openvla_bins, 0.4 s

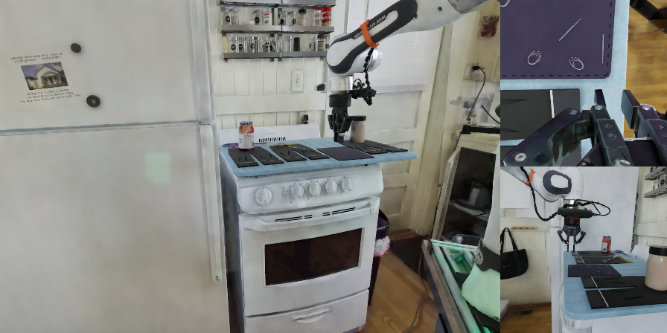R 325 -101 949, 4 97 25, 17 23 -96, 22. Camera 311, -4 -96 -28

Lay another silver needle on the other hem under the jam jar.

141 153 137 128 128 129 64
